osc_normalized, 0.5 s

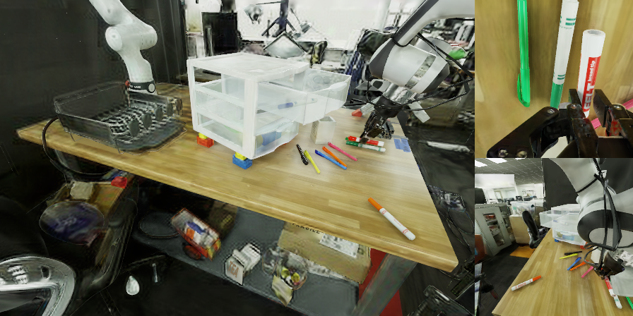R 637 -244 51, 22 15 -96, -67 74 -4, 17. Camera 180 530 445, 74 -39 -54, -46 -89 1

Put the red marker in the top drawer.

[-0.002, 0.003, -0.009, -0.003, 0.007, 0.008, 1.00]
